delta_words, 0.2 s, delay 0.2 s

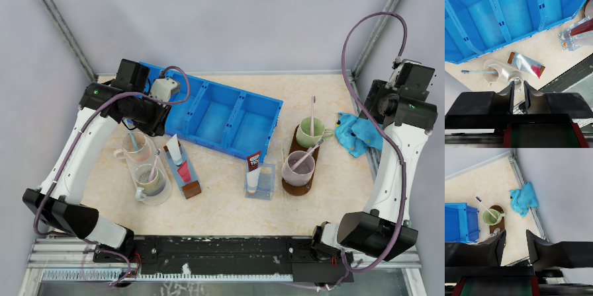R 407 654 468, 28 69 67, 93 0 -38, 49. L -201 694 455, 33 86 39, 78 -1 -63, 21. Camera 964, -2 87 49, 100 3 0

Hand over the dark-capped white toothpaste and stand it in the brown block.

R right 0 close 1 L left 2 near 2 tipaway 0 open 1
